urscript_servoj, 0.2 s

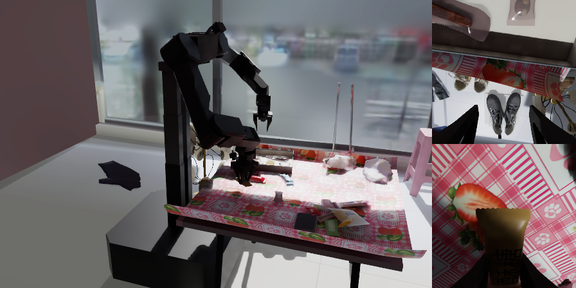R joints -38 30 83 -90 4 67 39, 374 -138 51, -3 -1 -100, 64 77 -3, 30. L joints 18 -67 -57 106 36 -32 -58, 348 340 144, 0 0 -100, -97 -24 0, 52. Torso joints 100. Base. Camera 747 -1612 778, -30 89 -34, 95 32 0
servoj([-0.6581, 0.5248, 1.4548, -1.5713, 0.0679, 1.1733, 0.6762]) # right
rq_move(180) # right
servoj([0.3124, -1.1665, -1.0032, 1.8434, 0.6284, -0.5594, -1.0083]) # left
rq_move(123) # left
set_torso([0.100])
set_base([0.000, 0.000, 0.0000])

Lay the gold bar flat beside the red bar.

servoj([-0.7138, 0.4807, 1.5298, -1.5735, 0.1773, 1.2066, 0.5525]) # right
rq_move(192) # right
rq_move(122) # left
